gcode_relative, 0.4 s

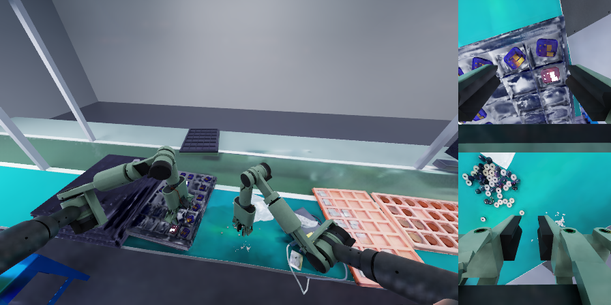R 494 -71 66, 0 0 -100, -72 -70 0, 19. L 520 195 156, -1 0 -100, -88 48 0, 73. Base. Camera 101 4 780, 82 -2 -57, -2 -100 1

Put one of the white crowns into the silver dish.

T1 G91 G1 X6.6 Y16.4 Z-22.6 A0.1 B-0.4 C0.1 S20.2
T2 G91 G1 X0.0 Y0.0 Z0.0 A0.0 B0.0 C0.0 S75.4
M100 (base) 0.0 0.0 0.1
